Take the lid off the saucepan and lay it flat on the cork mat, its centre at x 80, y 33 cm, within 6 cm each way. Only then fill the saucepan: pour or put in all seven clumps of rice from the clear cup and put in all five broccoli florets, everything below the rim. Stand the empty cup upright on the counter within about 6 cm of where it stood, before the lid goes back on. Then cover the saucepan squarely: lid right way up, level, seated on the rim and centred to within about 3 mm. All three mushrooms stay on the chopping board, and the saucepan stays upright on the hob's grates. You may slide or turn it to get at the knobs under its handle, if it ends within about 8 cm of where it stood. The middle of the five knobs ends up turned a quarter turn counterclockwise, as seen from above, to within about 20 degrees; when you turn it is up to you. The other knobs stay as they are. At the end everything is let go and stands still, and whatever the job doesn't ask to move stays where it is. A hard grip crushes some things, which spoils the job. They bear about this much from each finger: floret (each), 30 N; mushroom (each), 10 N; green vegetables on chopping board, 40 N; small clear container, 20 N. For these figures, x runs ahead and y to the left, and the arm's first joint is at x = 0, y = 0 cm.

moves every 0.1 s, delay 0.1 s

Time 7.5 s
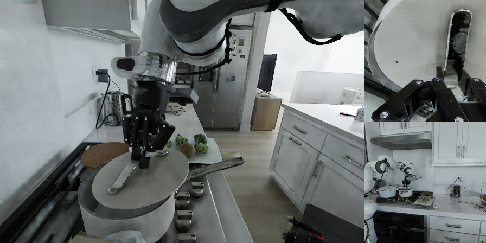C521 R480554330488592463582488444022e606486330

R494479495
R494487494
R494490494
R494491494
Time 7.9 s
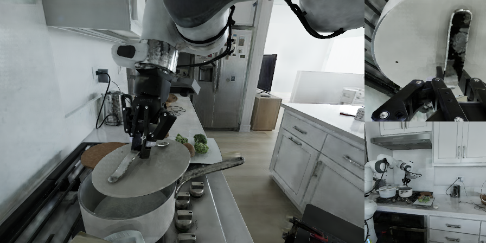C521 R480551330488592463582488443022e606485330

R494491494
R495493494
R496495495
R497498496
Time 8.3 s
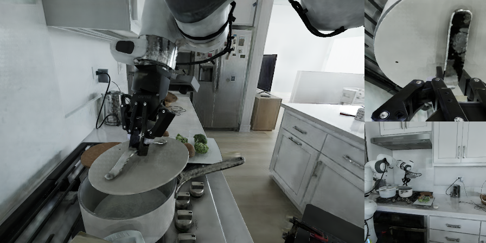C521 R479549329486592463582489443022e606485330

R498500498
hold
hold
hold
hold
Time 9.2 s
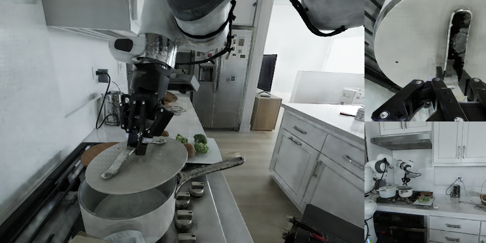C521 R477548330484591463578489438022e606485330

R471502544503526503490
R469502546504527503490
R469502545504527503490
R469501545505527502490
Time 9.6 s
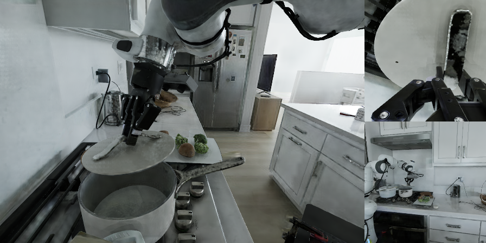C521 R470548343472591469559491419022e604486332

R468501546505527502490
R468500547506527502490
R467500547506527502490
R467500547506527502490
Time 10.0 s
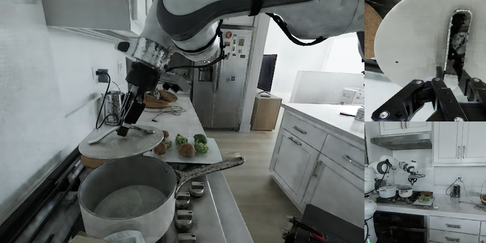C521 R462548355463591480534493406022e601488333

R466500546506527502490
R465501545507527502490
R465501545507527502490
R465504543507527503490
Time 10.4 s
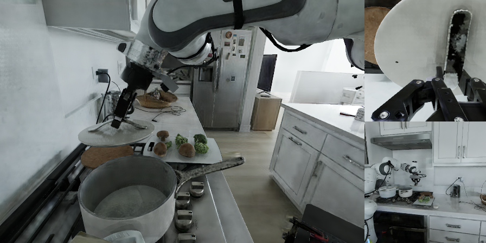C521 R454549368459591493506494400022e595492335

R465506542507527503490
R467511541507527503490
R467514540507526502490
R469521537507518502490
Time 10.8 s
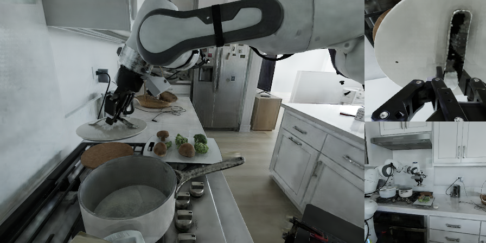C521 R447552380457590506477496403022e588497336

R469526536507510501490
R471529535506504501490
R473533533506501501490
R475536530505500501490
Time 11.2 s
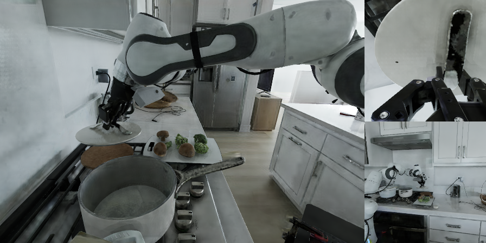C521 R441562388458590511469498405022e581505338

R477536526505499502490
R481525517504498502490
R484522510504497502490
R487518506503497502490
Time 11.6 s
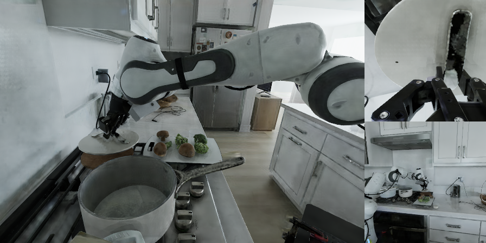C521 R437573395459590514467499406022e576511341

R489517504503497502490
R490516503503497502490
R491512503503496502490
R492510502502496502490
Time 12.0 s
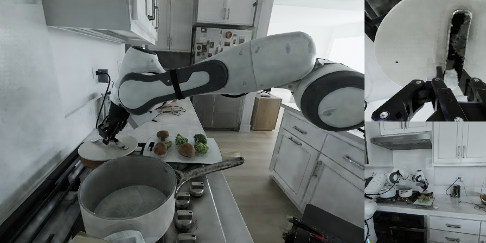C521 R436579396459590515466500406022e574514341

R494508501502496502490
R494507501503496501490
R495507500503496501490
R495506499503496501490
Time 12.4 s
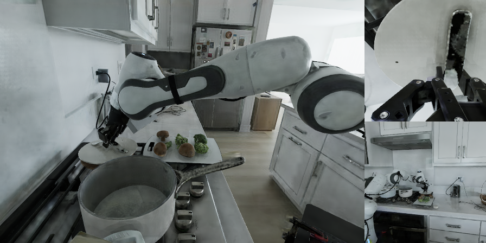C521 R435582396459590514466499406022e573515342

R495505500503496502490
R496505500503496502490
R496503499503496501490
R497502499503496501490
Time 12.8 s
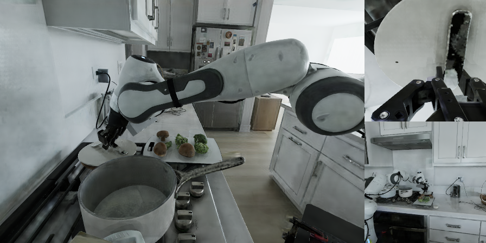C521 R435584396458590514466499406022e573516342

R498501499503496501490
R498501499503496501490
R498501499503496501527
R498501499503496501527
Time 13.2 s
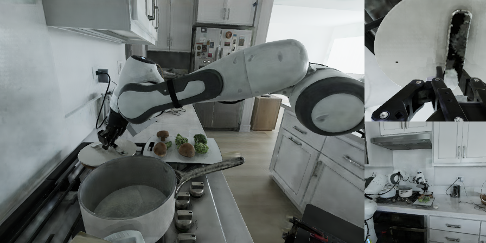C521 R434584396458589515466499406022e573516342

R499501499502496500527
R502503498501497499519
R503504498500498499510
R503504499
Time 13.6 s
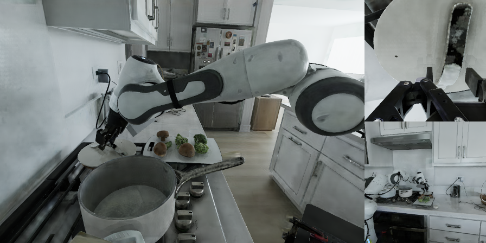C521 R433583396456589515469501405049e572516342

R503504499
R503503500
R502501500
hold
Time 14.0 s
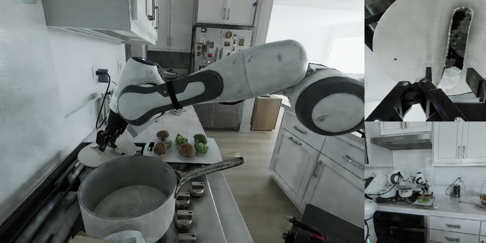C521 R434584396457589515470501405049e573516342

hold
hold
hold
hold
hold
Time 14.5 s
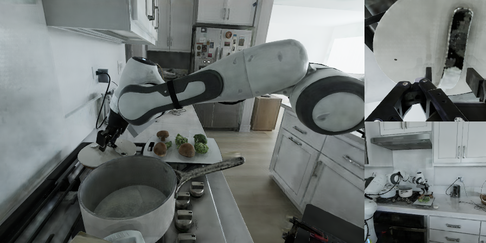C521 R434584396456589514470501405049e573516342

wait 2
R507481498501493496500
R514461495502485493500
R525451495502480490528
R533448497503477489528
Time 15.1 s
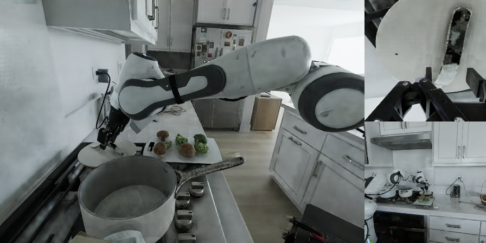C521 R436577395458590511480503402051e575513343

R541461501503477488526
R547476503503478488517
R536491504502485490509
R540501504502486490500
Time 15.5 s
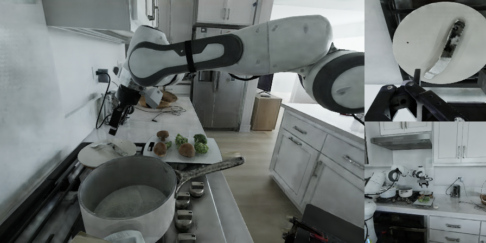C521 R447565395464593505502506400077e581506344

R544506504502485490500
R548507505503484490500
R554505506503483490500
R558503506503483489500
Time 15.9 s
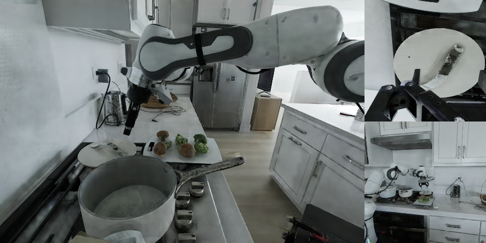C521 R457567397470595502519508402077e586501344

R557502505502483489500
R558501505502483490500
R558501506502483490500
R556502506503484490500
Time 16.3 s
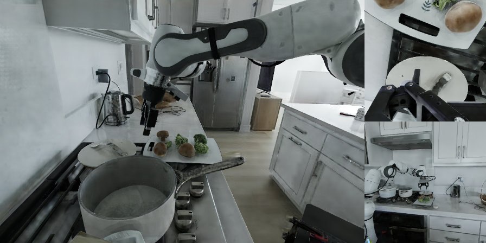C521 R472568398478597499537507407077e594495344

R556502507503484490500
R556501507503483490500
R555501507502484490500
R555500508502484490500
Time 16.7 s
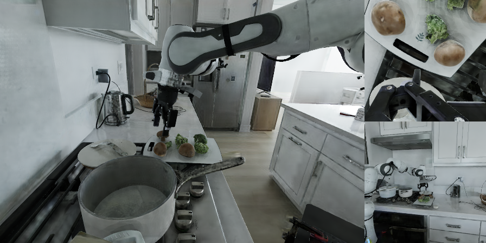C521 R487569400486599498554506416077e601491343

R556500508503484490500
R554500509503484491500
R554502508502485491500
R553503508502487492500
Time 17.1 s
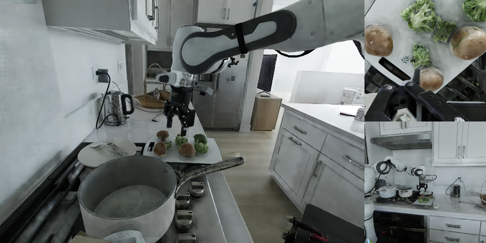C521 R501570401494600498568503427077e607487341

R550504509502489493500
R539502508502493495500
R534502508502496496500
R528502508502499497500
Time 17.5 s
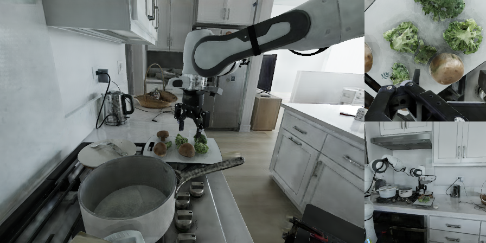C521 R513572402499600499575500434077e613484339

R525503509
R521503510
R517502512
R513501513
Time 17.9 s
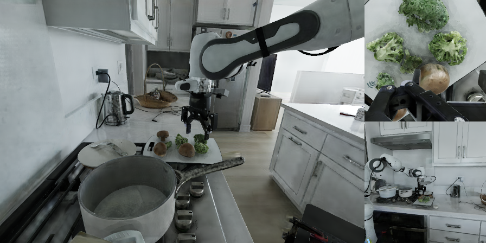C521 R519574401501600498576498435077e616483338

R511500513
R511499513
R510499513
R509499513
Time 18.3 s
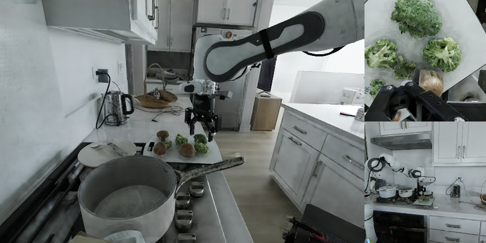C521 R522575401501600498576498435077e618482337

R506498513
R503497513
R501496513
R501496513
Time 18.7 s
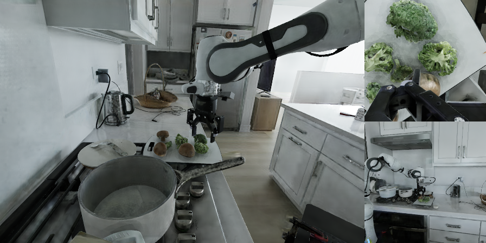C521 R523576401501600498576498435077e619482336

R500496514
R500496514
R500496511
R499496508
